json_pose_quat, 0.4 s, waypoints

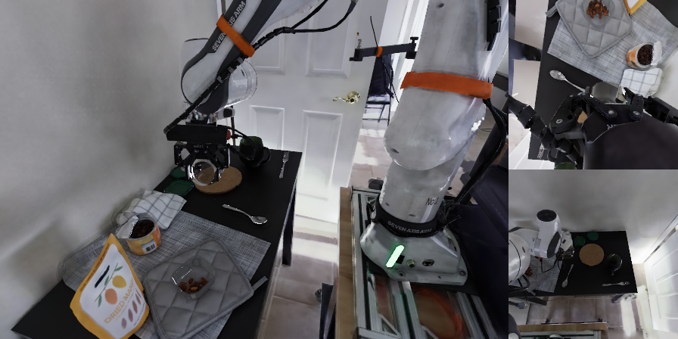R 504 2 154, 6 13 -99, 96 28 9, 76. Camera 182 498 547, 27 -80 -54, -95 -30 -3
{"arm": {"position": [0.504, 0.002, 0.154], "rotation": [0.016, -0.597, -0.799, -0.069], "gripper": 0.076}}

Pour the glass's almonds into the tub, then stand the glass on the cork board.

{"arm": {"position": [0.539, -0.050, 0.157], "rotation": [0.178, -0.590, -0.766, -0.183], "gripper": 0.036}}
